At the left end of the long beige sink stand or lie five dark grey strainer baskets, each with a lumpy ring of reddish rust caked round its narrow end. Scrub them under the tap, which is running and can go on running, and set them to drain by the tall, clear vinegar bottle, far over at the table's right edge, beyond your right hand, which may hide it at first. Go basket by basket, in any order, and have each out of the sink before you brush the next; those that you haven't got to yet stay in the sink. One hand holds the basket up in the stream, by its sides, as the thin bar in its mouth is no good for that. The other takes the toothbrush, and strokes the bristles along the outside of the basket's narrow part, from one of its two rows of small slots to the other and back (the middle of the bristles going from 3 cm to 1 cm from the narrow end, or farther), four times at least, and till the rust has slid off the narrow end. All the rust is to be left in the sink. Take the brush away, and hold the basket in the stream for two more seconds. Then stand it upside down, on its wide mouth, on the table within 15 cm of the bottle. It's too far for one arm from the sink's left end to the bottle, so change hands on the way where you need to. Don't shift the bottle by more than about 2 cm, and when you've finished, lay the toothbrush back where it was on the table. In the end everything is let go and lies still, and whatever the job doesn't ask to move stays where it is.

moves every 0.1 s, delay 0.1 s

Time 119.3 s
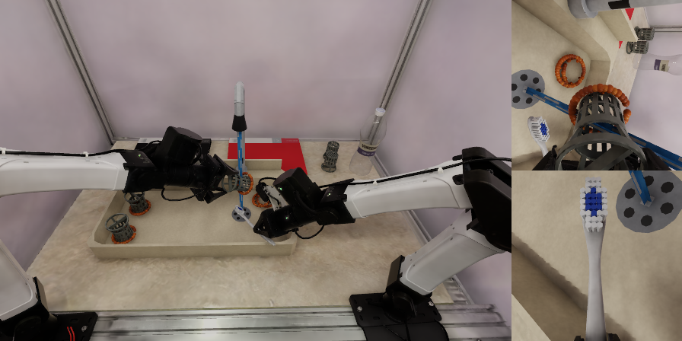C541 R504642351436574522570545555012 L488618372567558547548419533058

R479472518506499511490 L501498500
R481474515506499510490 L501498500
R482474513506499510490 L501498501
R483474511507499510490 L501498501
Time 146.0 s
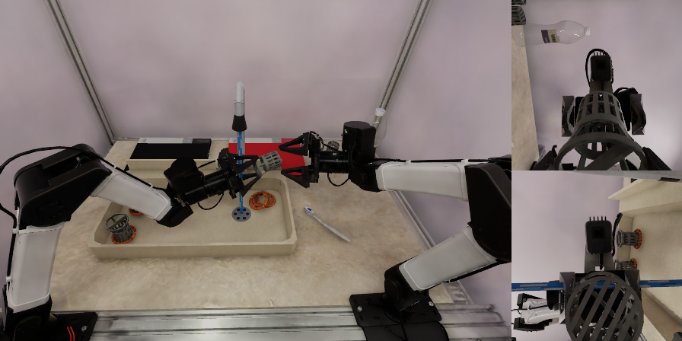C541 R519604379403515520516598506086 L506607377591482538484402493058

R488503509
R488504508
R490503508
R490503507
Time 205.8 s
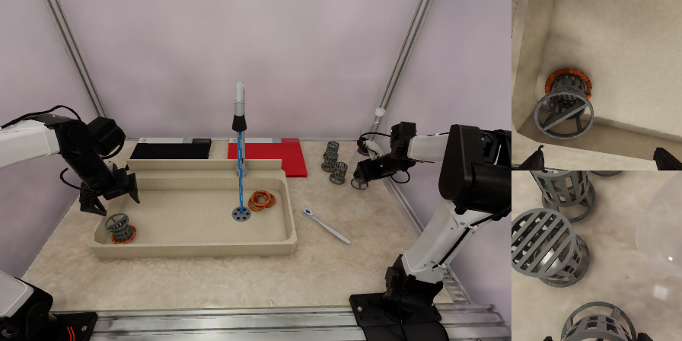C541 R595643410479581555593500536045 L416630356511599506590488542077

R499518497496501500490 L484500492496500508500
R497518496496501500490 L484500493496500507500
R496520496496501501490 L484500493496500507500
R495520497496502501490 L484501493496500507500
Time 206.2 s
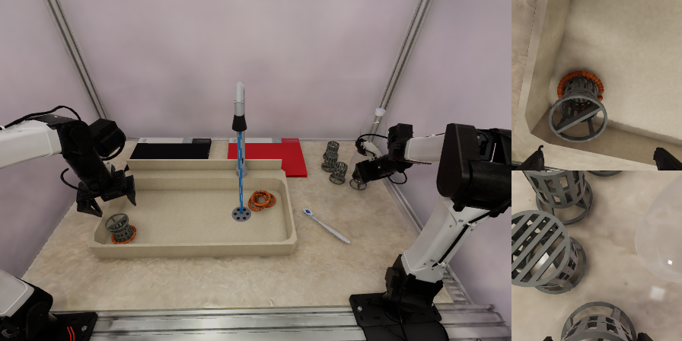C541 R595645412480581555593498536045 L413631356506600504591493541077

R497518495496502501490 L486500493496500506500
R499516494495502501490 L488499493497500505500
R500514492495503501490 L490499493497500504500
R500513492495503502490 L491499493497500503500
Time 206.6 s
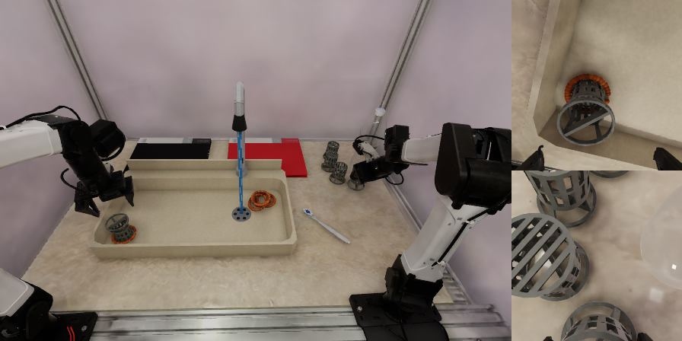C541 R594646413480581556593497537045 L411631356503600504591496541077

R500513492495503502490 L492499493497500503500
R499513492495503502490 L492499493497500503500
R499512492495502502490 L493499493497499503500
R500509494496502501490 L495498495498500502500
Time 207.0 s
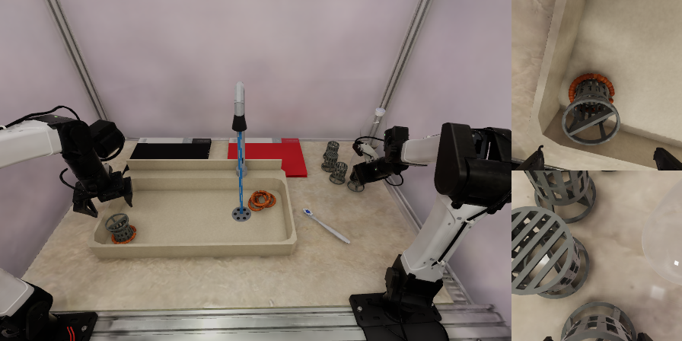C541 R594648412480582554593498536045 L410631355502600502591498541077

R500504496 L497498497
R500502497 L499498499
R499501497
R500501497 L501498501
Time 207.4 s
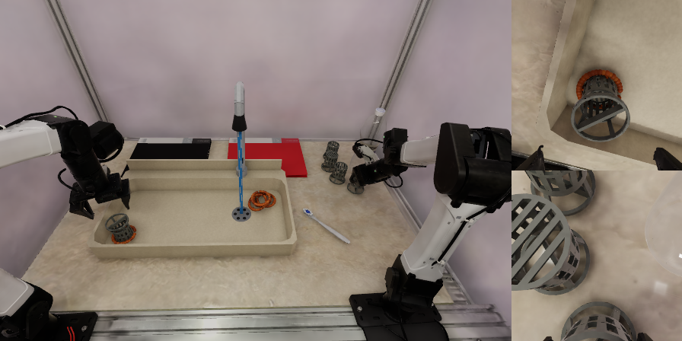C541 R594649411481582553594500534045 L409631354500600500591500541077

R499501497 L501498502
R499501497 L501498502
R500501498 L501499502
R500501498
R499501498
R499501498
R499501498
R499501498
R499501498
R499501498
R499501498
R500501498
R500501498
R500501498499499500524
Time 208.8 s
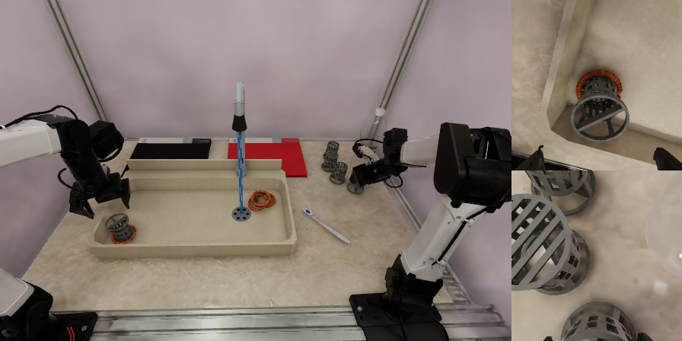C541 R594649411481582553594500534045 L409631354500600500591500541077

R500501498499499500524
R500501498499500500523
R501497504
R502495508505500499500
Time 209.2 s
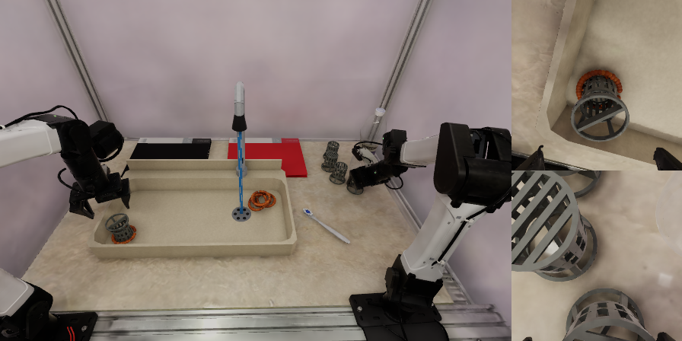C541 R593651409480585549594502534068 L409631354500600500591500541077

R502495508505500499500
R503488507505500499500
R503481505505500499500
R505464498504500500500
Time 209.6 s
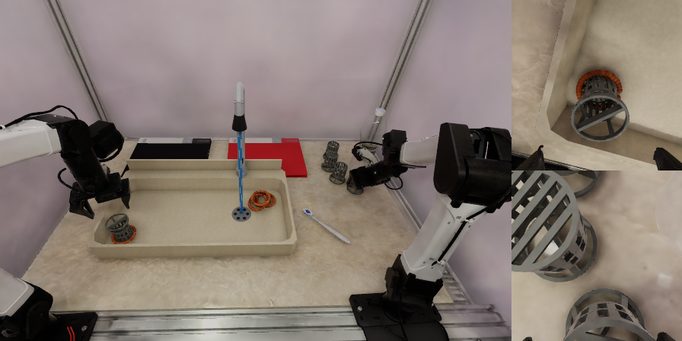C541 R593651409480585550594502534068 L409631354500600500591500541077

R507447493504500500500
R505436486504499500500
R503433483504498500500
R491455472502494501500
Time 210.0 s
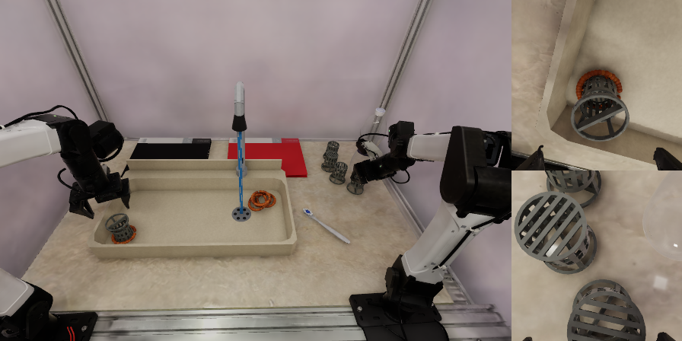C541 R594639407481583552594499535068 L409631354500600500591500541077

R480478463500491502500
R480493468499492503500
R475506466498491503468
R471510469499490503468
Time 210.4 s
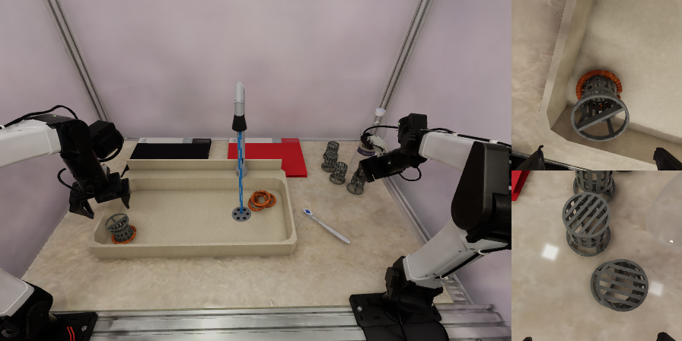C541 R592631398479582553592498539063 L409631354500600500591500541077

R468512467500489503480
R467509468502488503500
R468507471504488503500
R468507474505489503500
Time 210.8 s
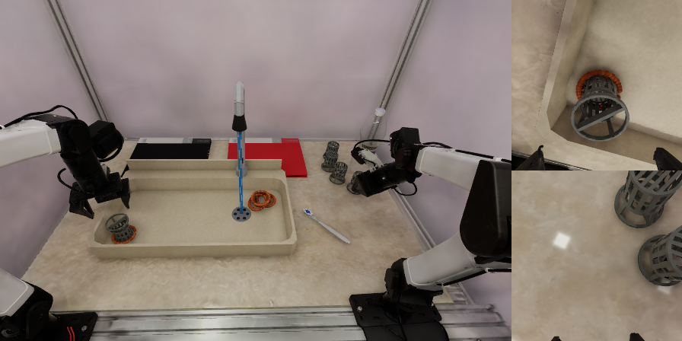C541 R583637386474584547588501548037 L409631354500600500591500541077

R468507474505489503500
R468507475505489503500
R470507476505490504500
R479503486504493504500
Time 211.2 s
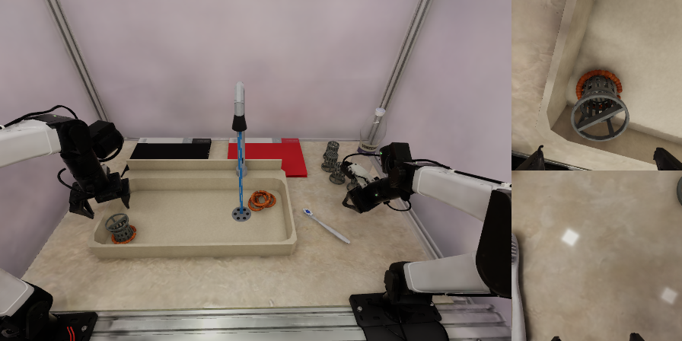C541 R574642376468583545581500558037 L409631354500600500591500541077

R481502488504495504500
R483500491504496504500
R481502488503495504500
R484501490502497503500
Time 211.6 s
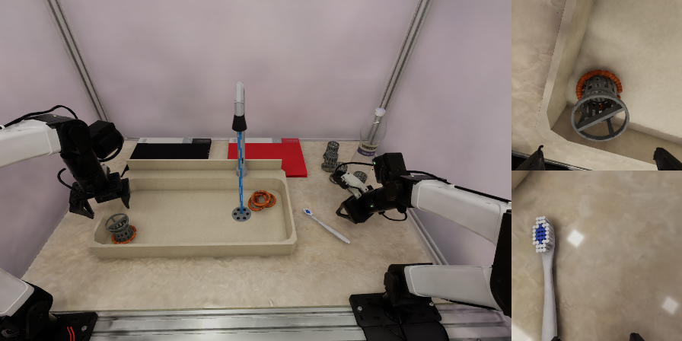C541 R568644370464582544576499565037 L409631354500600500591500541077

R487500493502498503500
R489500495502499503500
R493500496502500503500
R494500498
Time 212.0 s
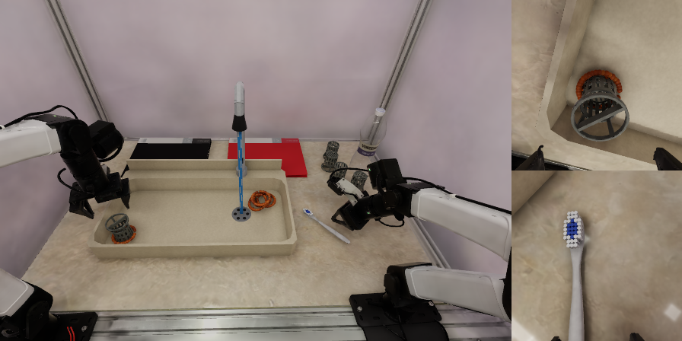C541 R564645366460581543573500568037 L409631354500600500591500541077

R494500498501500502500
R493500498
R494499498
R496499500
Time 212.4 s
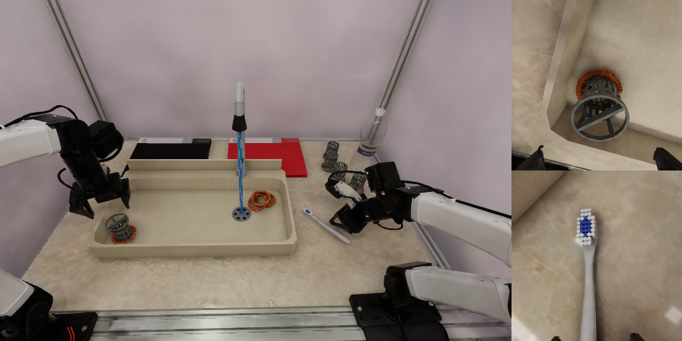C541 R562646364459581542572500570037 L409631354500600500591500541077

R498498502502502502500
R500498504501502502500
R500497504
R500497504
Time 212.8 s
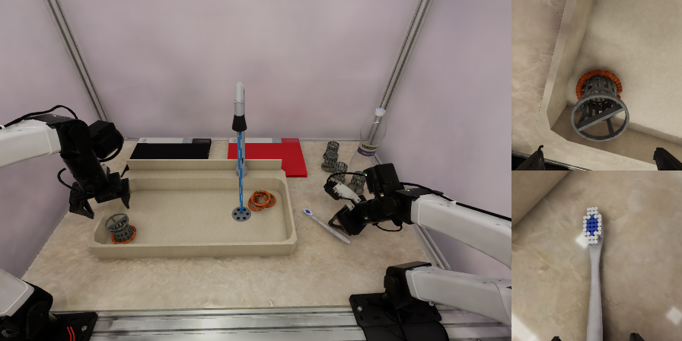C541 R562647363459581542571500570037 L409631354500600500591500541077

R499497504
R499497504
R499497503
R500498502
R499498501
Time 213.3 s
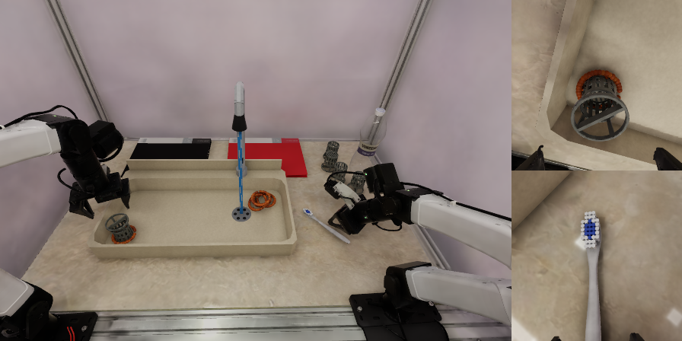C541 R562646364459580543572500569037 L409631354500600500591500541077

hold
hold
hold
R499503500504500497500 L500506499
R499507499507500493500 L501513500
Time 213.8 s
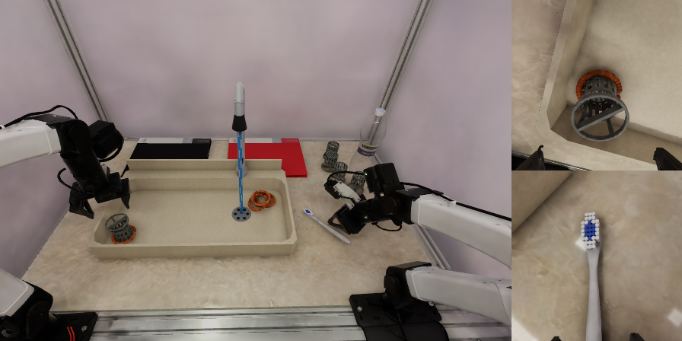C541 R561646364458580543572501569037 L409631354500600500591500541077

R499514499510501490500 L501523500
R501518498511502488500 L502528502
R504518501511504488500 L503528504
R506513504510505489500 L504523506
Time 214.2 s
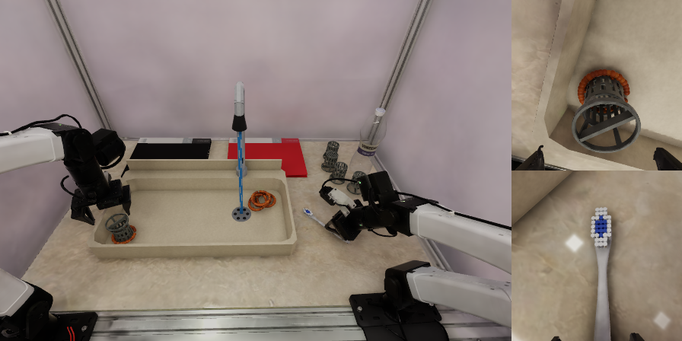C541 R559650362462580547570492571037 L409636352499600498591501541077

R507510507508505492500 L504518507
R507510507506504494500 L504515507
R507511506505504496500 L504514505
R505513503503503496500 L503513503
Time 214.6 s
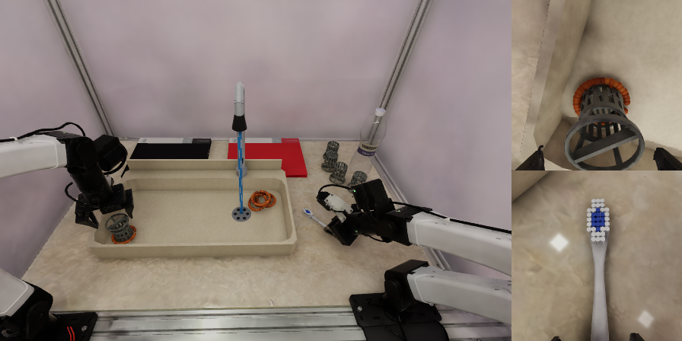C541 R560653363467579552571483569037 L409640353500600501591500541077

R504512502503502497500 L502513502
R503511502503501497500 L502514502
R503511502503501497500 L502514502
R503508501502501497500 L502513501
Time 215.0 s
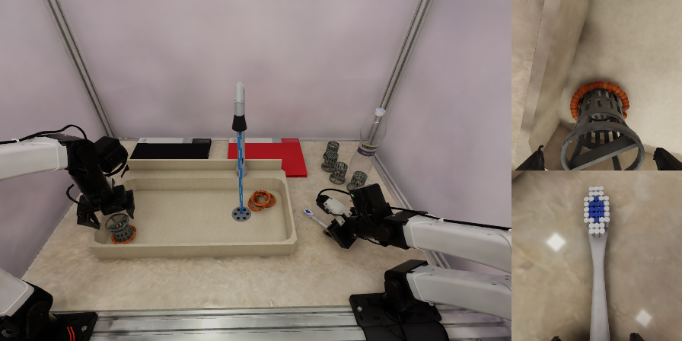C541 R560657363468578554571482568037 L409642354500600502591499541077

R503505501502501497500 L502511501
R503503501502501497500 L502509501
R503503500502501497500 L502508501
R503504499501501497500 L502508500
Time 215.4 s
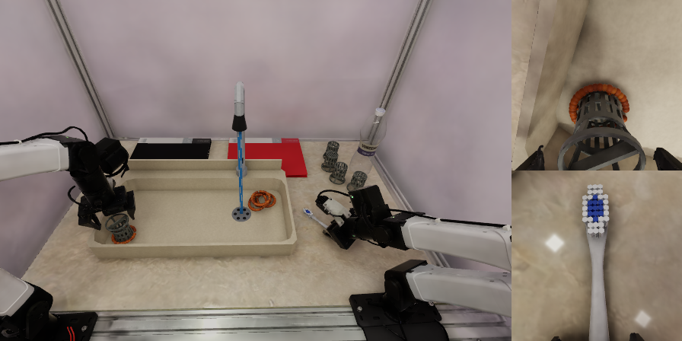C541 R560657364469578554571482568037 L409643354500600502591499541077

R503504499501501497500 L502507500
R503504499 L501505500
R503502500
R503502499
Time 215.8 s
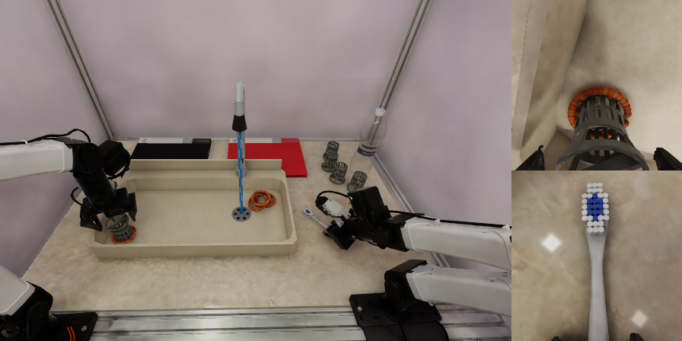C541 R560658364470578556571480567037 L409645354500600500591500541077

R502502498
R502502498
R502502498
R502502498
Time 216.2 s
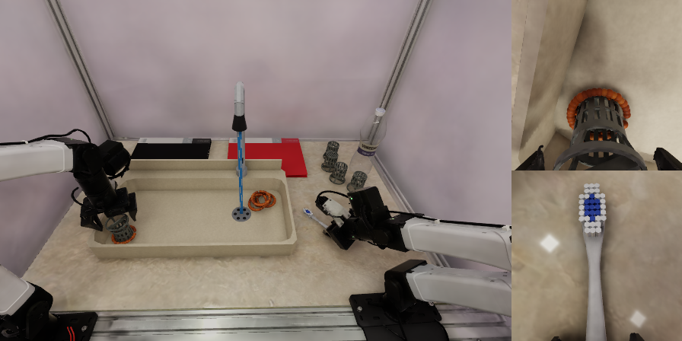C541 R561658364470577556571479567037 L409645354500600501591500541077

R502502498
R502502498
R502502498
R501502498
R501502498
R501502498
R501502498
R501502498
R501502498
R501502498
R501502498
R501502498
R501502498
R501502498499500499464 L500500499499500500460
R501502498499500499464 L500500499499500500460
R500501500500500500480 L500500499500500500460
R499500501500500500489 L500499500500500500460
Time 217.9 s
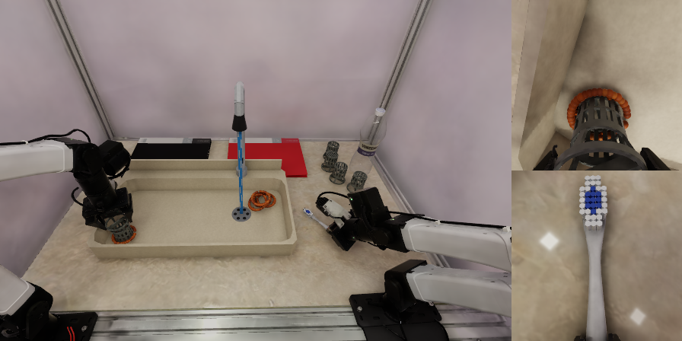C541 R561658363471578556571479567012 L409645354500600501591500542057

R499500501500500500489 L500500500500500500460
R499500501500500500489 L500500500500500500460
L500500500
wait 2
R499498501
R499498501
R499498501
hold
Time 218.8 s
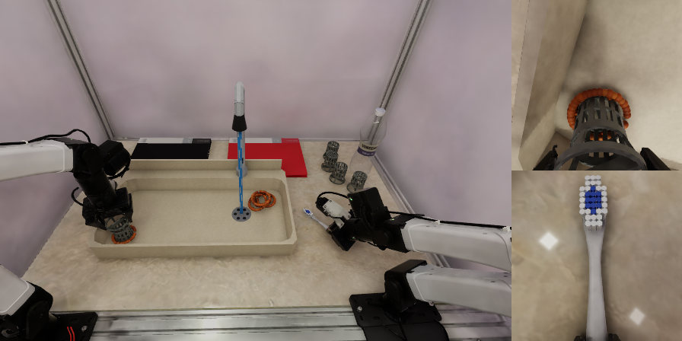C541 R561658363472578556571479567012 L409645354500600501591500542057

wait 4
R500495499 L500492499
R501490497 L500485499
R502480492500500501490 L509472502502499497490
R501469488 L517460505504499494490
R494460488500499505490 L532458511508498489490
R488455490501499507490 L543463513510498486490
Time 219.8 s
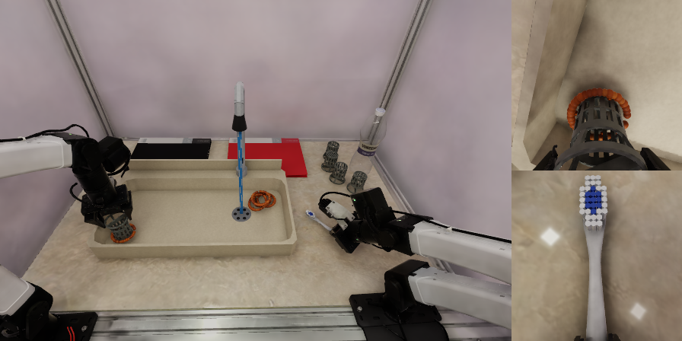C541 R562655360472579554572479567012 L411640355501600500591499542057

R486461490499500507490 L544471510510497485490
R481465488498501509490 L547475513511496483490
R477466490497502510490 L550475517513495481490
R475464492498503512490 L553473522515495480490
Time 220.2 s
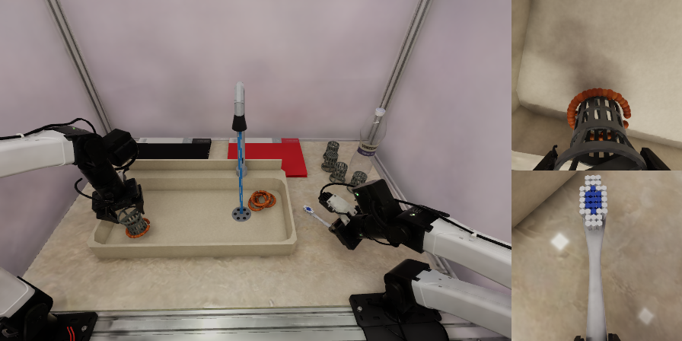C541 R558646356467579552571484569012 L422636355511599504589488544057

R472462494499503514490 L556472524516496479490
R470463495499504515490 L557472525516496478490
R469465495498504515490 L556471526517496478490
R466465495498504515490 L557470526517495477490
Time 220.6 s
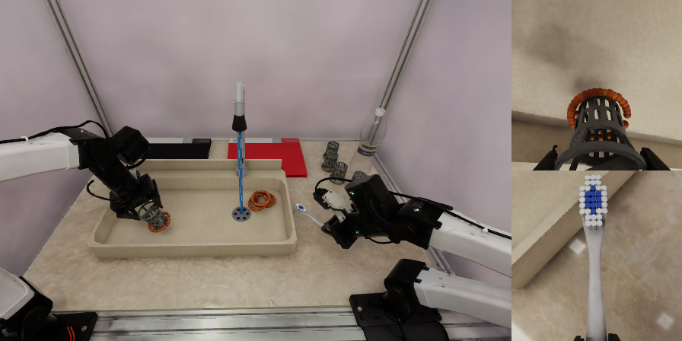C541 R550639351460578548572494570012 L435634358525596512585472545057

R464466496497505516490 L558470525517495477490
R463468496497505516490 L557471523516496477490
R462471497496505517490 L557472522515496477490
R459472499497505518490 L557473522515496477490
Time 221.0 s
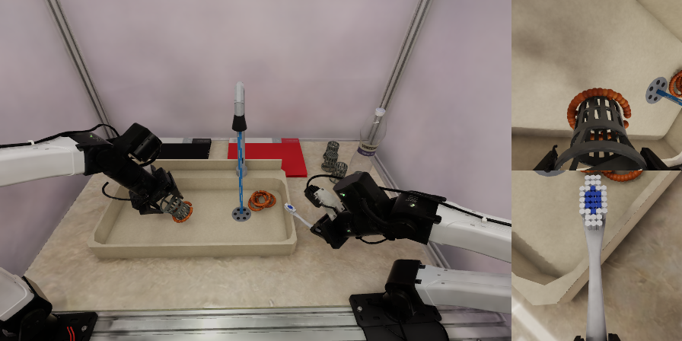C541 R541635347454578543572505569012 L449630362539589524578455544057

R456472500497504520490 L557474522515496477490
R452473501497504521490 L558475522515496477490
R449473502497503522490 L558475523514496477490
R448474502496503523490 L556473524515496478490
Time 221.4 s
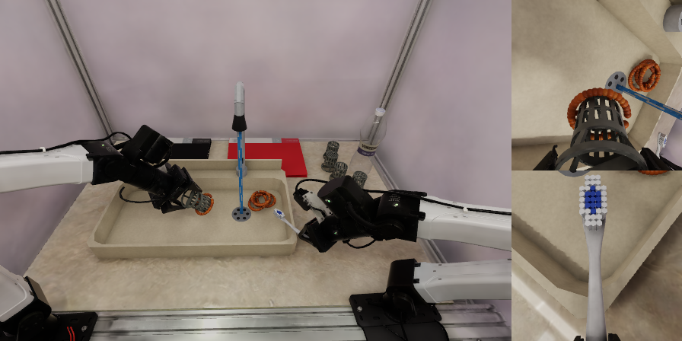C541 R533637343451579537574515566012 L463627365552579532568439541057

R445477500495502523490 L557471524516496477490
R442479498494501524490 L556469524516495477490
R445480497494500523490 L551469523515495478490
R444481501494500523490 L543469521514495480490
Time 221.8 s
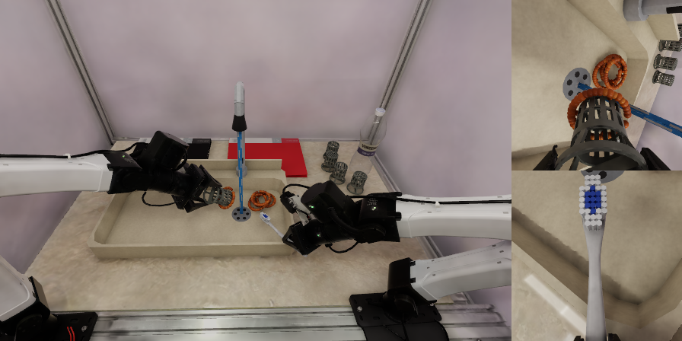C541 R522640341445578532574527562012 L477626368562568539557427537057

R443481505493500523490 L536468520514496482490
R445479517495499521490 L527468517512497485490
R449474524497498520490 L520471514511498488490
R458471527500498517490 L514473511509498491490
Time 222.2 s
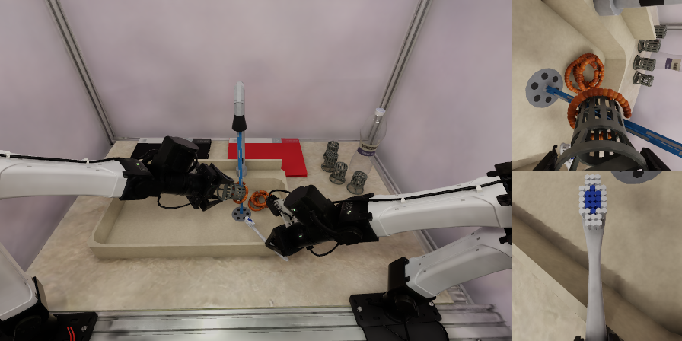C541 R511643341439575525572539558012 L485625371567560544549420535057

R468471528501499515490 L512474510508498492490
R473471523503497513490 L511476508508499493490
R474468522504497513490 L511476508508499493490
R476469521505496512490 L510477508507500493490
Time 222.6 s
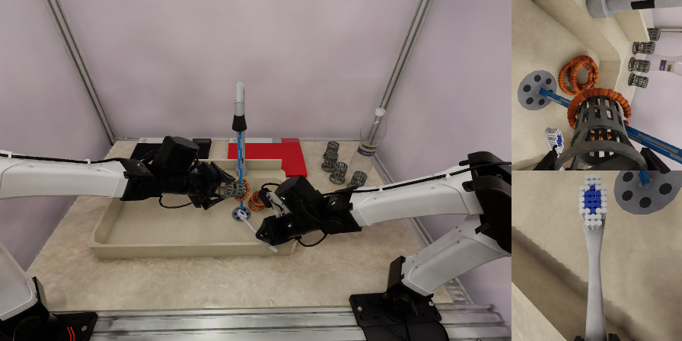C541 R506643347437574524572544554012 L486623371567557546547418534057

R478470519505496511490 L508481507506500494490
R480471517506496510490 L506484506504500496490
R480472516506496510490 L504488504503500497490
R481472516506496509490 L502492502
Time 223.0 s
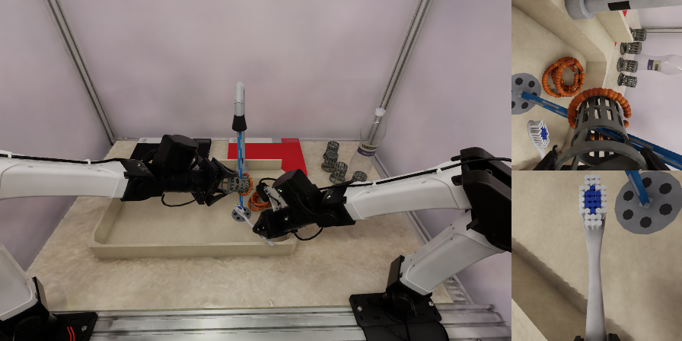C541 R504642351436573524571545553012 L488619373570552549543415530057

R481473517506496509490 L501497501
R482473516506496509490 L499501499
R484474513506496509490
R485475510506496509490
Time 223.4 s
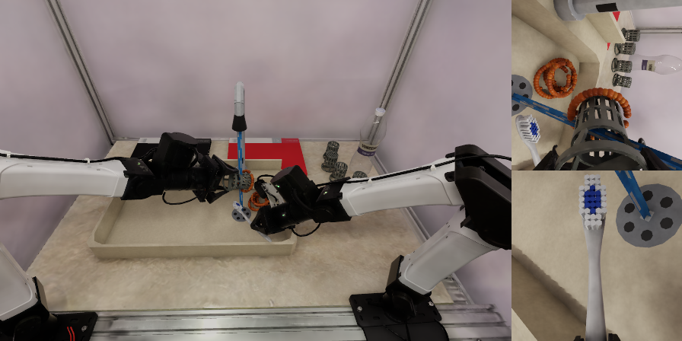C541 R503642353435572524571546554012 L488618374571550550541414529057

R485474509506496509490
R485474509506496509490
R486475509506497509490
R487477509506497508490
